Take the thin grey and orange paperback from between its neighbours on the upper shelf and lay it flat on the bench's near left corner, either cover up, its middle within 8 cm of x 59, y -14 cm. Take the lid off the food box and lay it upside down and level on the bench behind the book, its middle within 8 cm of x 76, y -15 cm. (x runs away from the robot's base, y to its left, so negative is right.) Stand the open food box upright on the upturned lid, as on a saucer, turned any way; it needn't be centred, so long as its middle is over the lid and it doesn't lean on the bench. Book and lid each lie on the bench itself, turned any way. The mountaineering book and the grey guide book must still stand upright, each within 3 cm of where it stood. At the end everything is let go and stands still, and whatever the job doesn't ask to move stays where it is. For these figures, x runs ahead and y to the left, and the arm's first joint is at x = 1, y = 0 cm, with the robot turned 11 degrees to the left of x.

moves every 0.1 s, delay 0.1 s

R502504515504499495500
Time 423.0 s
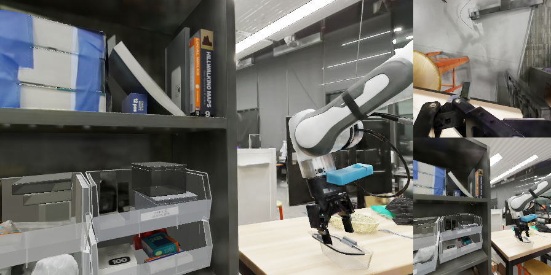C499 R588571405523596485412514454088e623465314

R504507530508499490500
R505509537510499487500
R504510544512499485500
R504510549513499484500
R504508548512499485500
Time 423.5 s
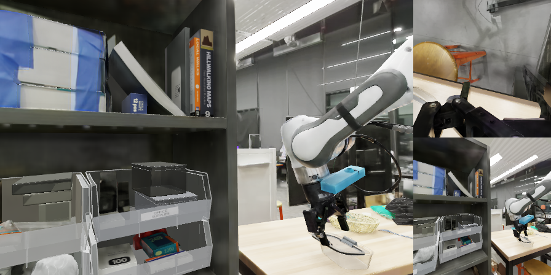C499 R590574414534594496416529454088e620465319

R504508550512500484500
R505509553513500484500
R504508550513500485500
R504509551513499485500
R504509553513499484500
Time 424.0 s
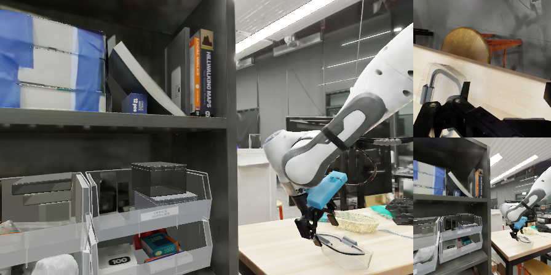C499 R593577430552585510425551459088e613467330

R503508550512499486500
R503509551513500485500
R503508550513500485500
R503507547512500486500
R501504534509500489500
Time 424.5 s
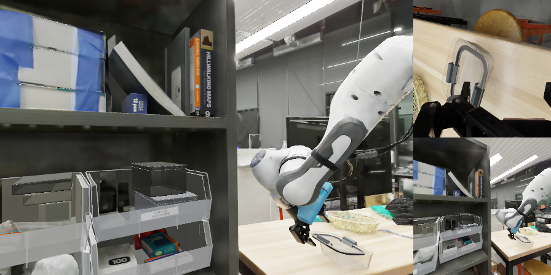C499 R595582448567570525438571467088e606472343

R500502530508501490500
R500499527508501491500
R500498525507501491500
R500498523507501492500
R500498520506501493500
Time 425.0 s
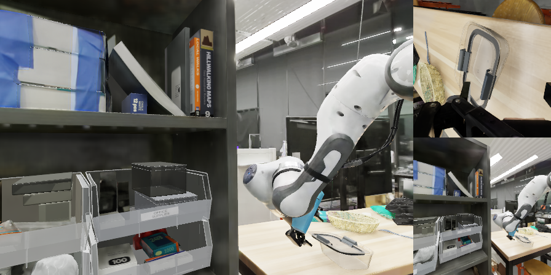C499 R596584455572562530444578472088e602476350

R501497518505500493500
R501497517505500494500
R502496516505501494500
R502496515505501494500
R501496513504501495500
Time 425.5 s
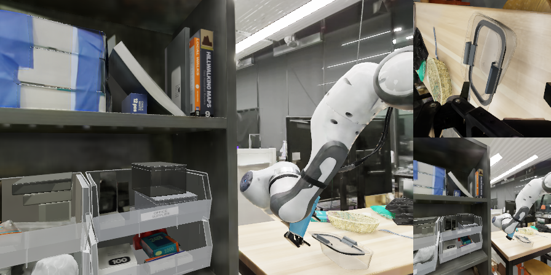C499 R596585460575557534449582475088e599479354

R500496511504501496500
R500495508503501497500
R501494507503501497500
R501494506503501497500
R501494506502501497500
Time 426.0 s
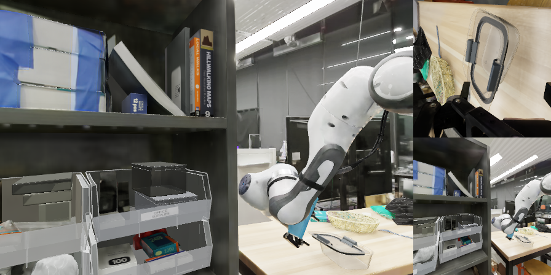C499 R596585461576555534450583476088e598480355

R500496504
R500498503
R500499502
hold
hold
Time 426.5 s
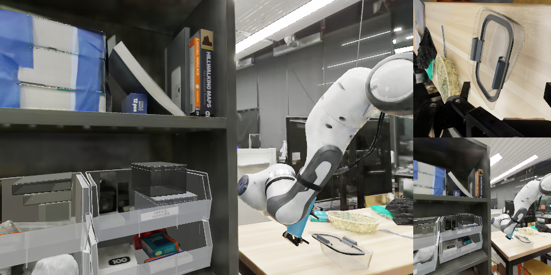C499 R596584463578553534452585478088e597481356

hold
hold
R502507512503500496460
R503514525506501491460
R503516526506501491460
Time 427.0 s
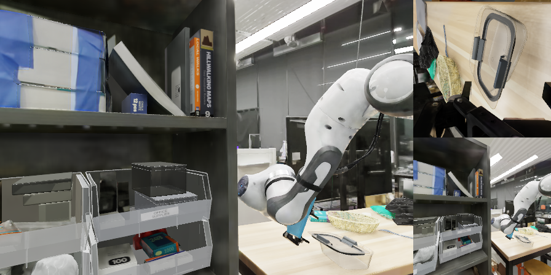C499 R597584464579551535454586479081e596482357

R502523532507502489468
R502524537508503488477
R501519533506502490486
R501521536507502489500
R501522539508503488500
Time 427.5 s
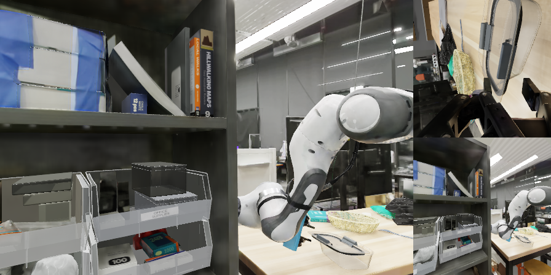C499 R599591475585536538466593488043e589493367

R501518533507503490500
R506518530505502491500
R511515528504502493500
R510510521503501495500
R514506515
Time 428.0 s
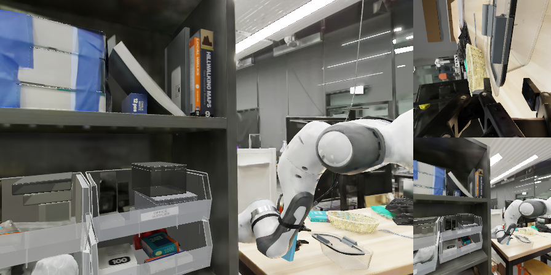C499 R601597485590522538478598496043e583507375

R516504510
R518503507
R514503506
R513505505
R512507505499500503500
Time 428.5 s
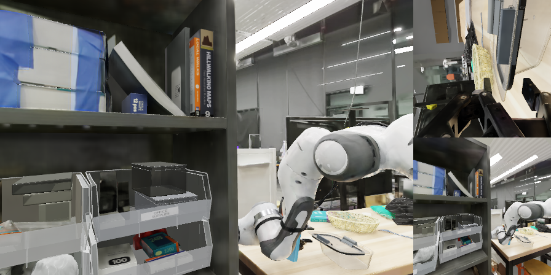C499 R606596488591517538482598499043e583510377

R513508505498500503500
R513509505498499503500
R513510505498499503500
R513510505498499504500
R511510503498499504500
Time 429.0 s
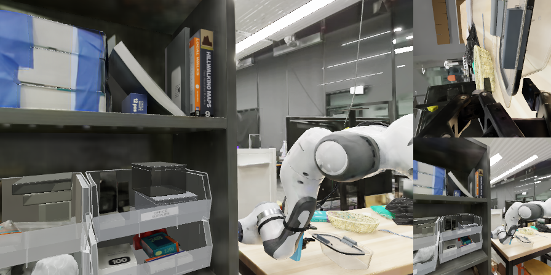C499 R609596490591517537482598499043e584510377

R508509503498499503500
R506508501498499503500
R505508501498499503500
R504508501498499503500
R504508501498499503500
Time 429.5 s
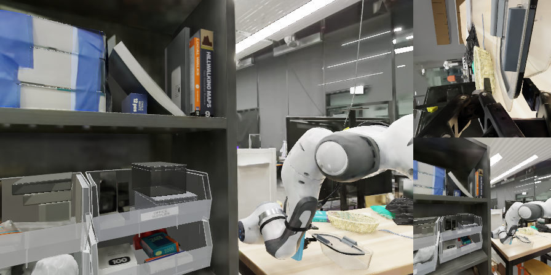C499 R610597490591517537482598499043e585510378

R504507500498499503500
R503505499
R501503498
R500500498
R498499498
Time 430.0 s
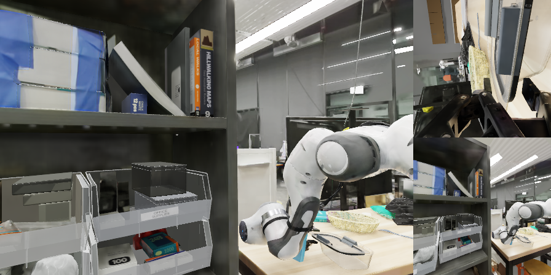C499 R612599491591520538480598498043e585510378

R498498498
R499497498
R501497498
R501498499
hold
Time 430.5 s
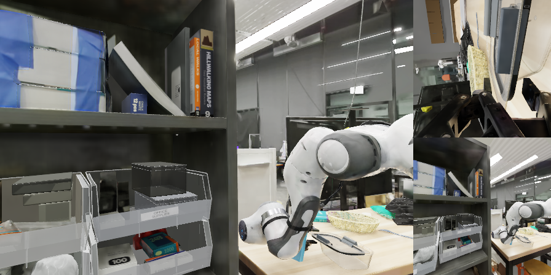C499 R611599490590520538479598497043e586510378

hold
hold
hold
R500500500500500500460
R500500500500500500460
R500500500500500500460
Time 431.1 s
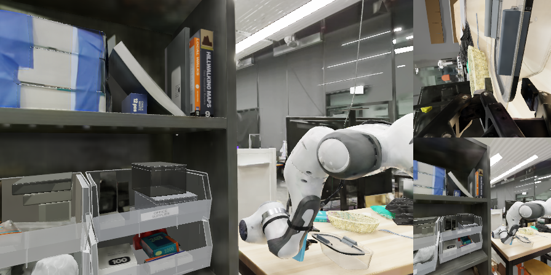C499 R612599490590521538479598497036e586509378

R500500500500500500468
R500500500500500500477
R500500500500500500487
R500500500500500500487
R500500500500500500487
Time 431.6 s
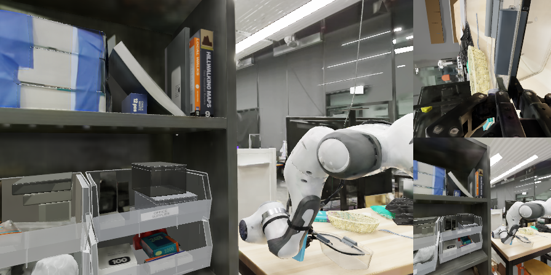C499 R612598490590521538479598497013e586509378

R500488500
R500477500
R500460500
R501447499
R502457498
R503471496
R504486495
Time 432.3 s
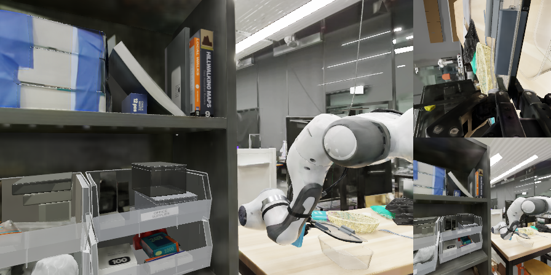C499 R611586492590522539477597498013e588503375

R504496495499501497490
R503498497499501497490
R502497498
R500495500
R499496501
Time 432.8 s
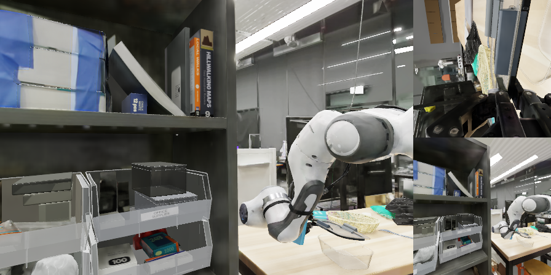C499 R612585490590521538478598497013e588501374

R498496502
R498497502
R498498502
R499499502
R499500502
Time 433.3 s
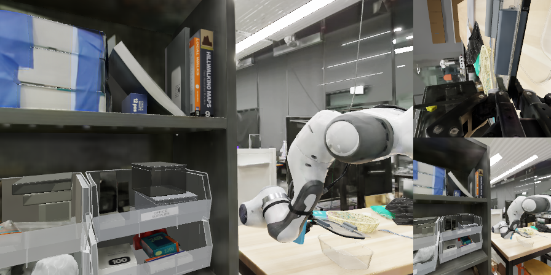C499 R612584490590520538479598497013e588501373

R500500502
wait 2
R500502501
R500502501
R500502501
R500502501
R500502501
hold
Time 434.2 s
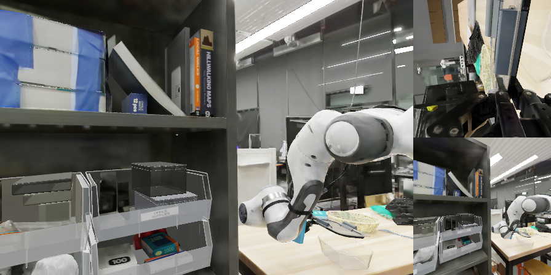C499 R612584490590520538480598497013e588501373

hold
hold
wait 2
R491500502498492501490
R481499504496484501490
R472499505494476501490
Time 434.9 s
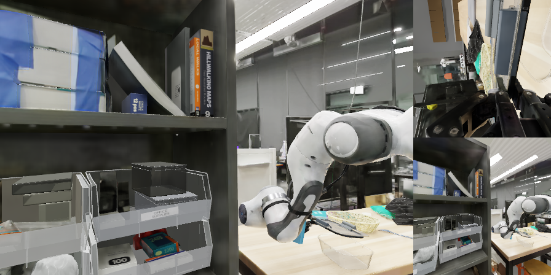C499 R610584492589520540480598496013e588501373

R468497501493473502490
R468496496492472502490
R468495493491471503490
R469495492491471503490
R469496491490471503490
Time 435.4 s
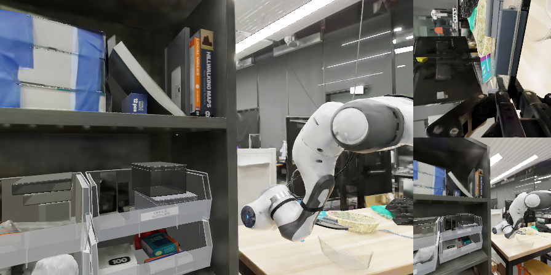C499 R598584498572523565484597484013e590495369

R471497490490472502490
R471498490490472502490
R482500488480474484490
R492501487472475466490
R498501486467475452490
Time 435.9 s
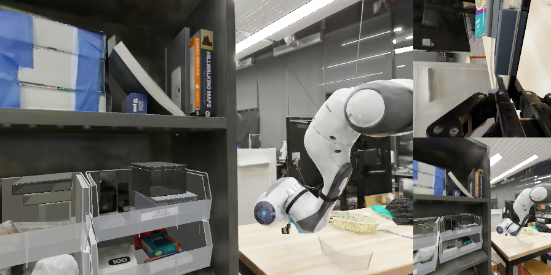C499 R587582499548529583508593463013e594488364

R498501487465475446490
R498501487464475443490
R498501487463475442490
R498501487463475441490
R498502487463475441490
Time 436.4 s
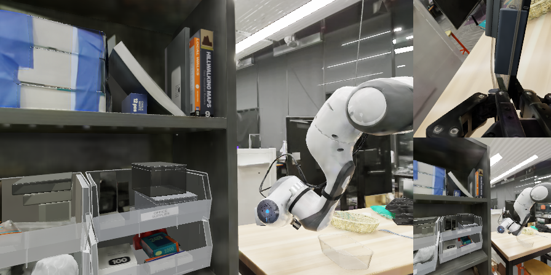C499 R587582499547529583571544445013e595487363

R498503486463475440490
R498503486462476440490
R499504486462476441490
R499504487462476441490
R499504487462476441490
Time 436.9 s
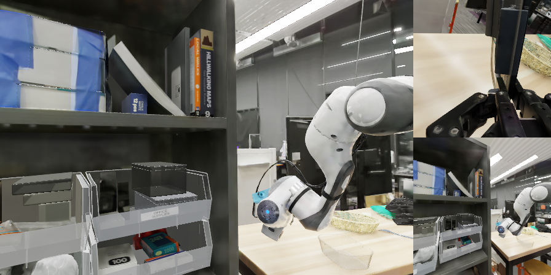C499 R587581499546529584580446475013e593487363

R500505486462477440490
R499505486462477440490
R499506486462477440490
R499521487472484459490
R500536487483491478490
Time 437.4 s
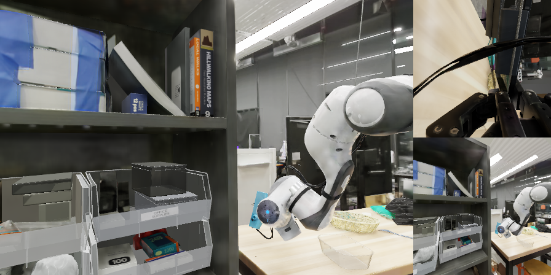C499 R587581499546529584523405520013e592487362

R500538488490496492490
R500545490494498498490
R499546492497498501490
R497538495498498502490
R496531497500499503490
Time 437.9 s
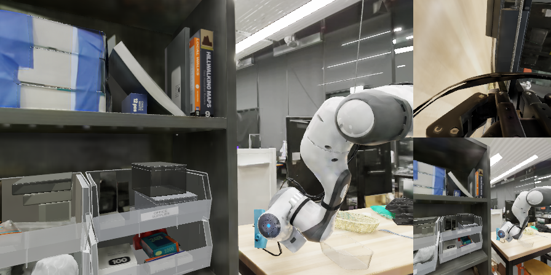C499 R588594497547531583507405532013e590491365

R495523498501499504490
R494518499501499504490
R495512498501499504490
R496508498501499504490
R496511497495499506527
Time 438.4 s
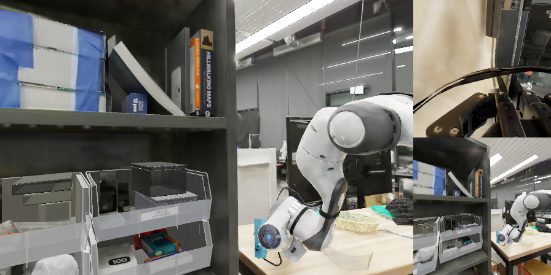C499 R588601497547532583506406533013e587495368

R496517497489499508527
R496522494484500509527
R498523492482500509518
R495518482486500508510
R491513473491500507500
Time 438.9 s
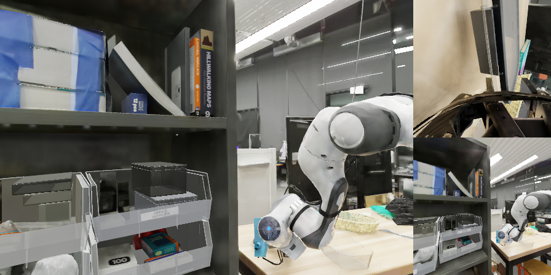C499 R587606497545543578510410543039e589495369

R487506464494500506500
R486501457495500505500
R490473458496501505500
R493448460497502505500
R497452467497502504500
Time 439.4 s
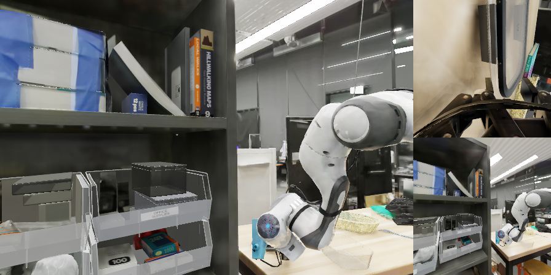C499 R583605491543547577511412547040e590493367

R500468471497501504500
R503488473496501503500
R503502476496502503500
R502507478496502503500
R501506481497502503500
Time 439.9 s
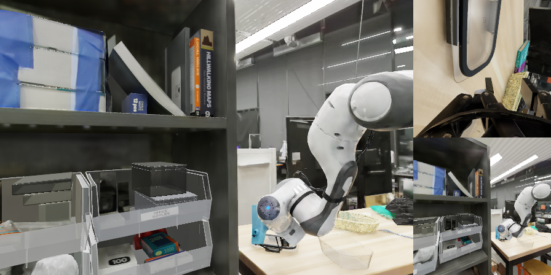C499 R583594487543548577513413548040e594485360

R500503484498501502500
R500499490
R501498494
R501498498
hold
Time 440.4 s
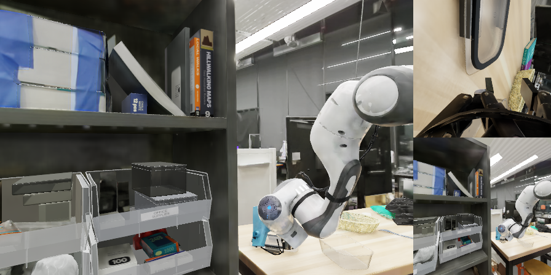C499 R583595483542550575515414549040e595483358

R500501502
R500502502
R500502502
R500502502
R500502502
R500502502
R499502502
R499502502
R499502502
R499502502
R499501503
R499500503
R499500503
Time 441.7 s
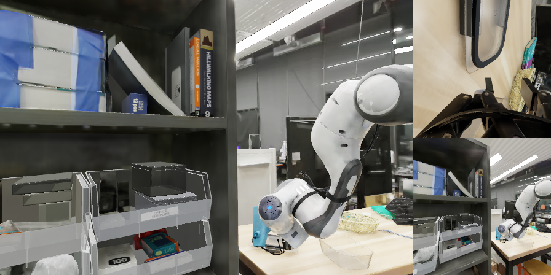C499 R583595483543551575515414549040e595483358

R499499503
R499500502
hold
hold
hold
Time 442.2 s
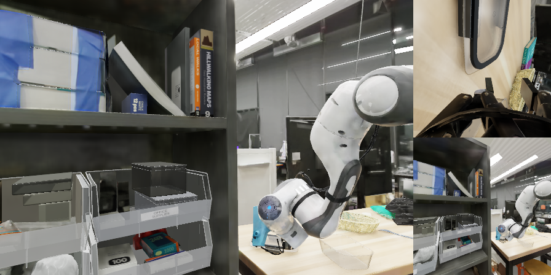C499 R583595483543550575515414549040e595483358

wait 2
R500499500510512518500
R500499500519523534500
R500500500517520531500
R500500499521525538500
R500500499524529544500
R500500499520524536500
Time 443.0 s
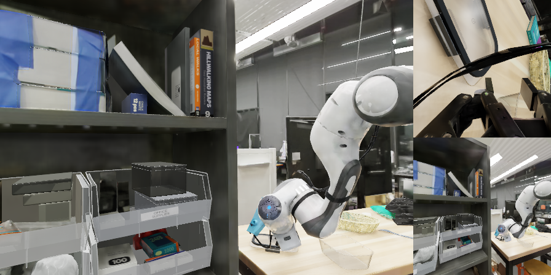C499 R583595484543550575555420522040e595483359

R500500499522526540500
R499500499525529545500
R499500499520524536500
R499500499522526541500
R499500500525529545500
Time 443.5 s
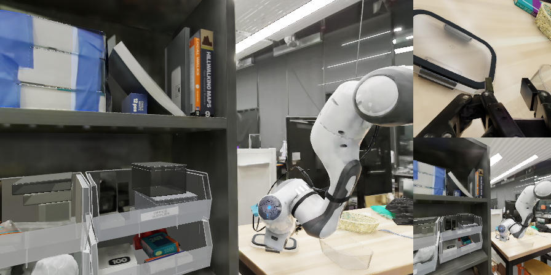C499 R583595483543550575588458478040e595483359

R500500500520524537500
R499499500523526541500
R499499500525529545500
R499499500520523537500
R499499500523526541500
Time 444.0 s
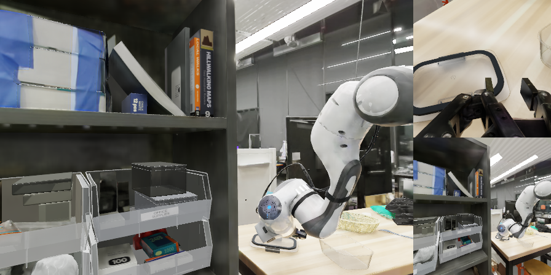C499 R583595483543550575577522440040e595483359

R498499500525529545500
R498499500521523537500
R498499500523526541500
R499499500525528545500
R499498500521523536500
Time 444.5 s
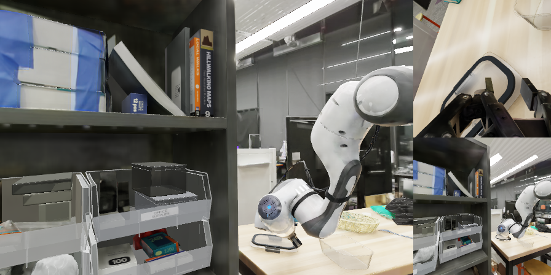C499 R583595483544550575535567434040e596483359

R499498500523525540500
R499498500526528544500
R499498500521522536500
R499497501524525540500
R499497500526528544500
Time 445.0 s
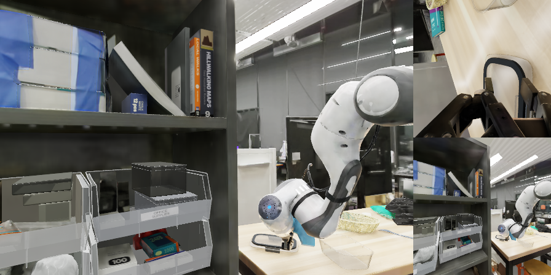C499 R583596483544551574474586456040e596483359

R499497500521523535500
R508495498508518525514
R517494497496515517514
R524492494488514515511
R526489493484513514500
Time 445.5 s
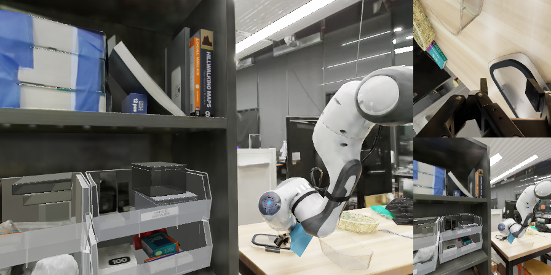C499 R586596483545556569434573484053e598483360

R525488492482512514500
R524488491482511513500
R523489490482510513500
R522490490482510513500
R523491490481510513500
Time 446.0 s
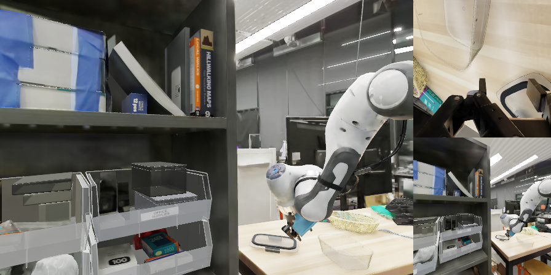C499 R596594481545577545419556485054e605481360

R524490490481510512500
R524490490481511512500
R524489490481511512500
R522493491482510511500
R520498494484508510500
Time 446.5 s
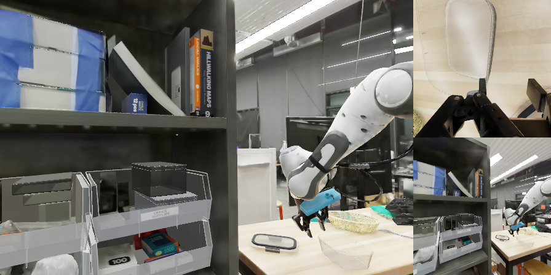C499 R608591477534593515407536490054e610481362

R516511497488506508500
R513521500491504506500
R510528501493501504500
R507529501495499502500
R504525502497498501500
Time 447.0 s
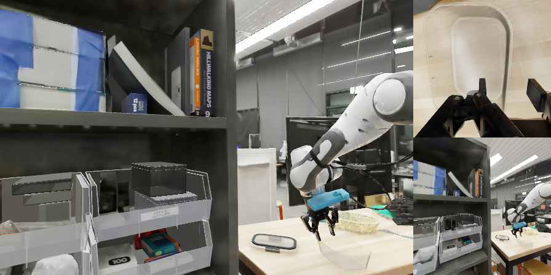C499 R614597476529596503404529494054e613483366

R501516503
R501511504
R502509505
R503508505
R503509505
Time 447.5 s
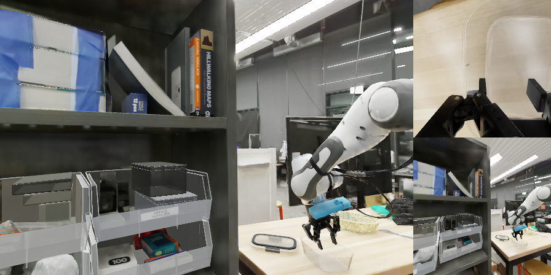C499 R615604476528596501404528493054e613486369

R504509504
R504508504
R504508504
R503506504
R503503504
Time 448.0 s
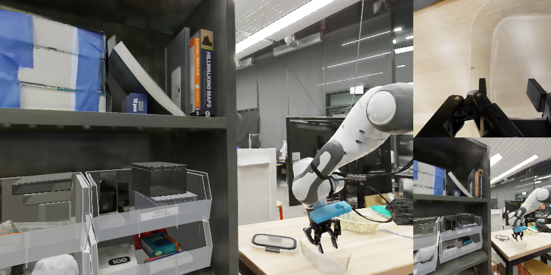C499 R616607476528596501404528493054e613488371

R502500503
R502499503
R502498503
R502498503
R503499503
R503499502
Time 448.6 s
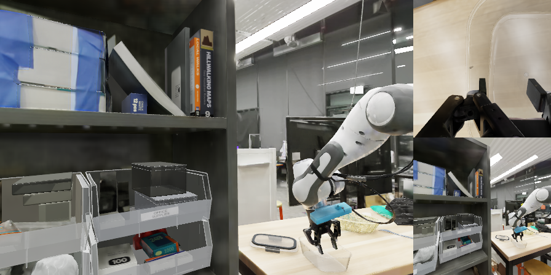C499 R616608477528596501404528492054e613488371

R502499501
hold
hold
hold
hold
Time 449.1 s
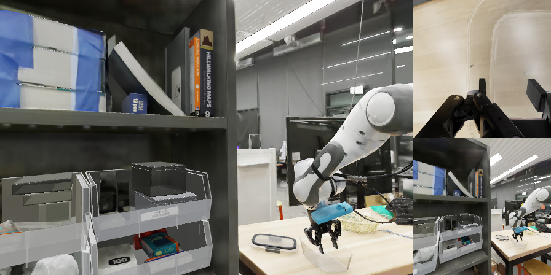C499 R617608477528596502404528491054e613488371

R492480498
R486460498
R473456494
R463460489
R461471485
R458482484498500500500
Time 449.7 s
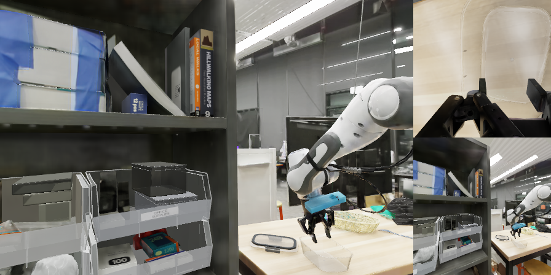C499 R609598478527596504404528490054e611485368

R457488483
R459490484
R470499486
R480508489499502499500
R494517491
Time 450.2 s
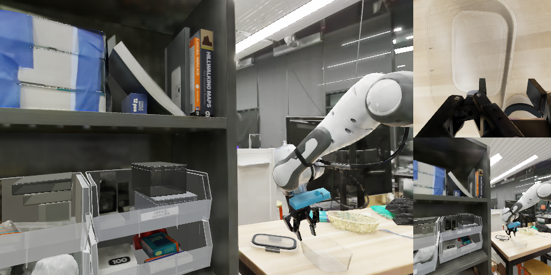C499 R594595475527596504405527487054e608484365

R502523493499503499500
R505525495500503499500
R505519497
R506516498
R506513499
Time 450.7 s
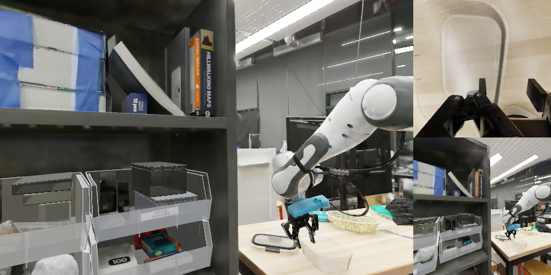C499 R594602473527596502405527487054e607486367

R506512499
R506512498
R506512498
R506511498
R506511498
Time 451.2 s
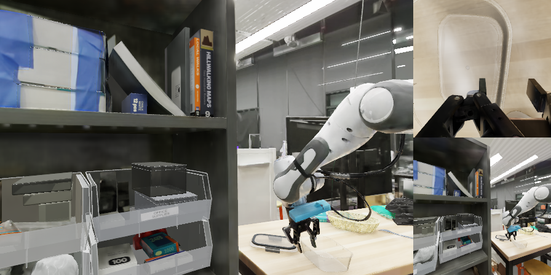C499 R595606473526596502404527487054e606487369

R505508498
R505506498
R504503499
R504502499
R504502498
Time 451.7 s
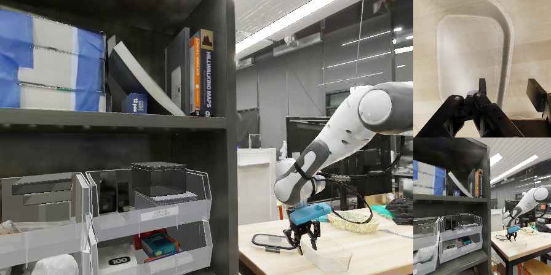C499 R595608473526596502404526488054e606488369

R504502498
R503502498
R501501498
hold
R499499499
